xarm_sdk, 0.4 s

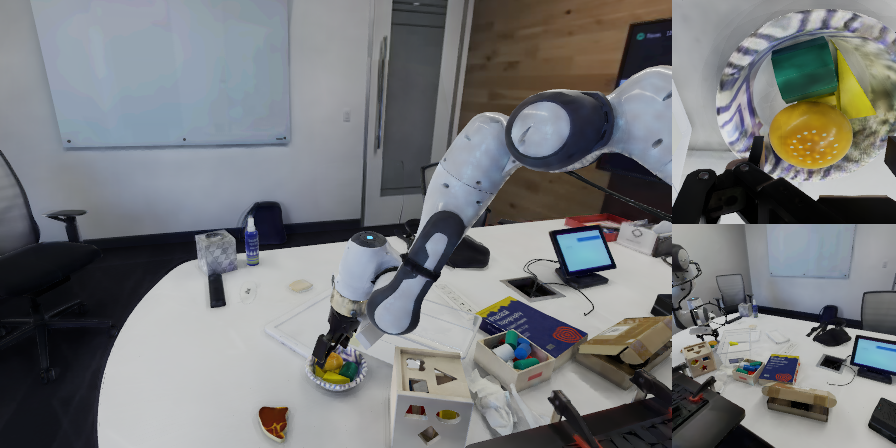R 555 394 61, 19 15 -97, -59 81 1, 87. Camera -157 618 681, 89 -28 -35, -29 -96 3
arm.set_servo_cartesian([554.7, 393.6, 61.3, 179.5, 14.0, -144.3])
arm.set_gripper_position(844)

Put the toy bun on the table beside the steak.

arm.set_servo_cartesian([566.1, 393.7, 55.6, 179.8, 14.7, -144.2])
arm.set_gripper_position(846)
